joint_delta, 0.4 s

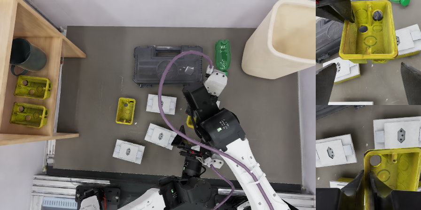R joints 31 113 115 -66 16 46, 398 -86 198, 49 -1 -87, -28 -95 -15, 7. L joints -71 107 69 20 -57 7, 296 -88 185, 96 -20 -18, -25 -89 -37, 88. Camera 314 -1 861, 11 6 -99, 4 -100 -6

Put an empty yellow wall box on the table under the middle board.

R500500500500499500493 L520525537517522517501
